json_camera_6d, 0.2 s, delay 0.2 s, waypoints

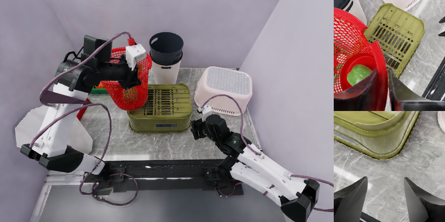R 154 80 786, -39 -33 86, 89 -38 26, 60. L -111 -122 602, 66 -15 73, 56 75 -35, 15. Camera 864, 2 -51 -86
{"right": {"position": [0.154, 0.080, 0.786], "rotation": [-0.240, -0.865, -0.441, 0.890, -0.378, 0.256], "gripper": 0.060}, "left": {"position": [-0.111, -0.122, 0.602], "rotation": [0.500, -0.641, -0.583, 0.556, 0.753, -0.351], "gripper": 0.015}}

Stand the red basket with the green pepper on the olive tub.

{"right": {"position": [0.154, 0.080, 0.786], "rotation": [-0.247, -0.866, -0.435, 0.890, -0.380, 0.250], "gripper": 0.060}, "left": {"position": [-0.065, -0.119, 0.586], "rotation": [0.507, -0.526, -0.683, 0.406, 0.845, -0.349], "gripper": 0.000}}
